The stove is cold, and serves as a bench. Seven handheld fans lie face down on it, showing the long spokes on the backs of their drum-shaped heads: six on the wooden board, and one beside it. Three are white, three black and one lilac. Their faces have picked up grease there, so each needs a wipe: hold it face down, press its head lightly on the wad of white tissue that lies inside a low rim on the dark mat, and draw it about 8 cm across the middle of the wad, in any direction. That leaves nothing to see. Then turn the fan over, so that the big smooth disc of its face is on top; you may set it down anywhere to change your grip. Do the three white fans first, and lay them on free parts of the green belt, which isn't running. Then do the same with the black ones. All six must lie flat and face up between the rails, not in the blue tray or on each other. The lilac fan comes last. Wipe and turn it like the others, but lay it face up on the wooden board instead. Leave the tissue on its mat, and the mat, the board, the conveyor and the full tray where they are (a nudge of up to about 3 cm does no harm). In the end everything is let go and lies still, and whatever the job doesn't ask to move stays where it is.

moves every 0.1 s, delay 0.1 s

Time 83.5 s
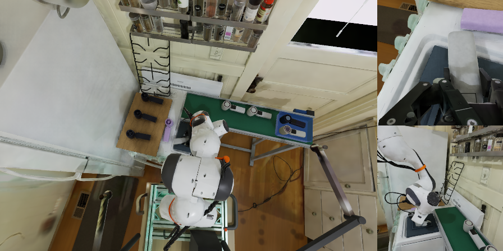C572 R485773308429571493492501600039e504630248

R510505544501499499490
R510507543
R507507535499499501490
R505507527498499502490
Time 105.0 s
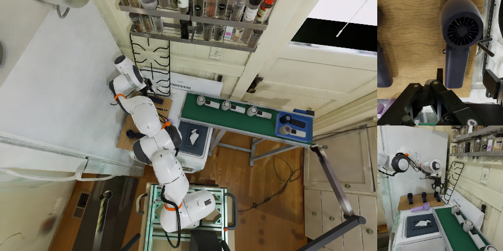C572 R431759386525597492528500596056e463678282

R501501498
hold
hold
hold
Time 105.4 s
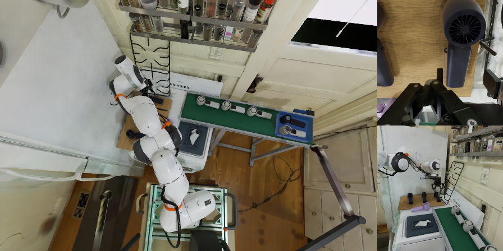C572 R432759385525597492528501596056e463677282

hold
R500500502
R499500502
R499500502
R503515502
R507530502501499500500
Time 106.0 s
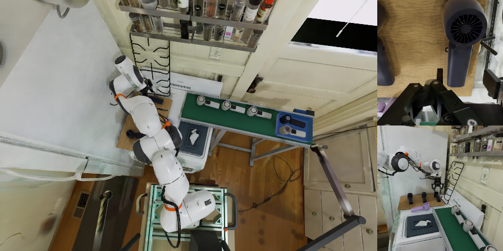C572 R432759385525597492528501596056e464677282

R511542501500498500500
R514545499
R515543498
R511530499
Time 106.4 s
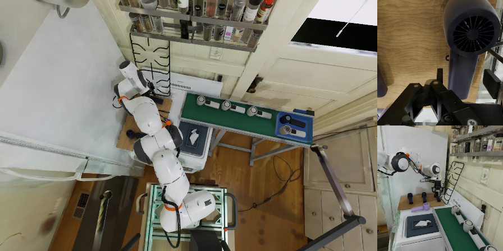C572 R434769384524597491527502596056e464677282

R507517501
R504507503
R502501504
R502500505
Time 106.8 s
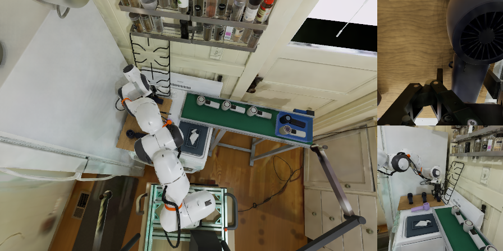C572 R436775383524597491527502596056e465677283

R502500504
R503500504501499498460
R503500504501499498460
R502500503501499498460
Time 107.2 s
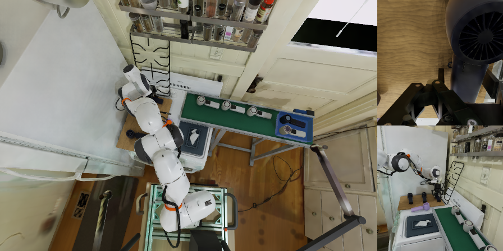C572 R436775384524597491527502596043e465677283

R501500503501499498460
R500500502501500499461
R500501502501500499461
R499501502501500499461
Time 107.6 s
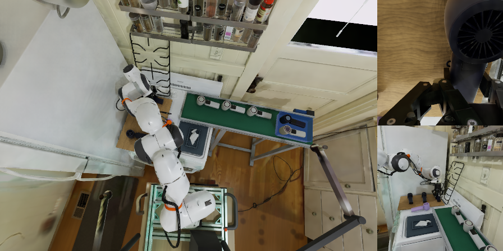C572 R436775384525597492526501596039e465677283

hold
hold
hold
hold
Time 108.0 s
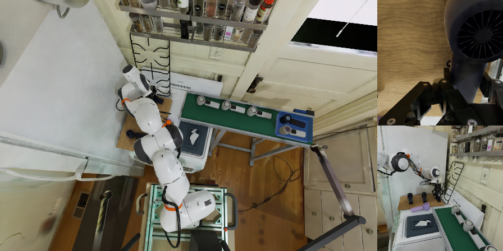C572 R436775384526596493526501597039e465676282

R499476501
R499452501
R501429499
R504413493
R505430490
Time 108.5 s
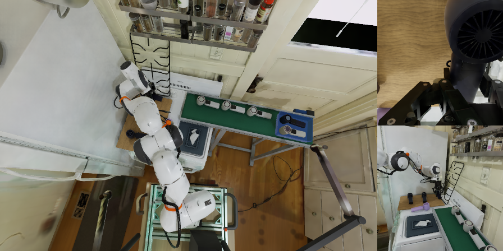C572 R436765386525597495527499596039e465674282

R514449479497500499490
R523468469496501498490
R532479459495501498490
R528485462496501498490
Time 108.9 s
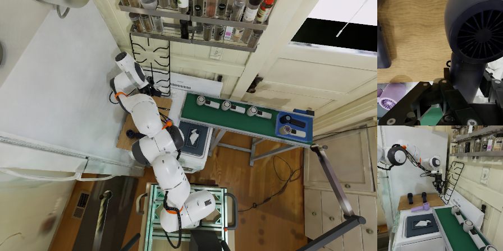C572 R439749384526596494528498596039e467665278

R530488459497501498490
R532490456497501498490
R537493451498502498490
R532494456
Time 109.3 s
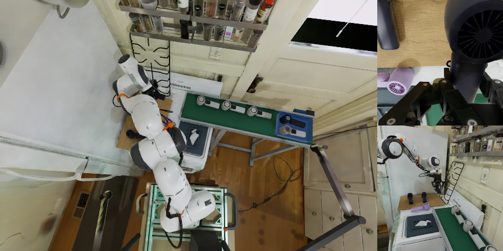C572 R447748376529595492529500596039e469655272

R534494454499502499490
R535494452499503499490
R537494449499503499490
R532493455499503499490
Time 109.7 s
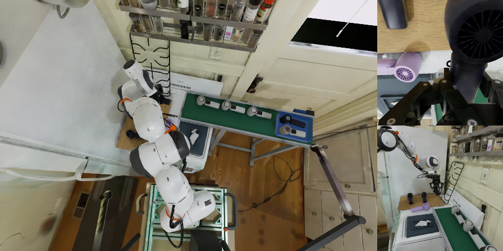C572 R455748368531595490530500595039e472647267

R532493454
R533493454499503499490
R536494451499503498490
R531494457
